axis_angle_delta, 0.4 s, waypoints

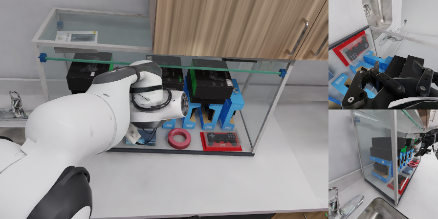R 537 -104 260, 44 75 -49, 14 48 87, 82. Camera -122 -204 923, 69 -14 -71, -10 -99 10

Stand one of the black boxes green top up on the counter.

position: 4.4 -0.7 3.5; rotation: 0.94 -0.30 -0.18 26.0
